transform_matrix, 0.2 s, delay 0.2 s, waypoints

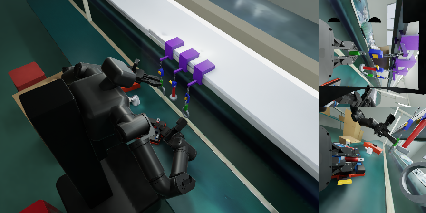R 263 -31 63, 6 89 -44, 46 -42 -78, 18. L 415 158 201, 68 -69 -24, -71 -70 0, 18. Camera -234 -789 1292, 37 54 -76, 82 -57 -1
right matrix: 0.884 0.463 0.060 0.263 0.158 -0.419 0.894 -0.031 0.439 -0.781 -0.444 0.063; gripper: 0.018
left matrix: 0.174 -0.713 0.679 0.415 -0.170 -0.701 -0.693 0.158 0.970 0.005 -0.244 0.201; gripper: 0.018

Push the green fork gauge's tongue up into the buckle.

right matrix: 0.890 0.453 0.044 0.261 0.171 -0.421 0.891 -0.027 0.422 -0.785 -0.452 0.054; gripper: 0.000
left matrix: 0.167 -0.710 0.684 0.415 -0.176 -0.704 -0.688 0.158 0.970 -0.005 -0.243 0.202; gripper: 0.000
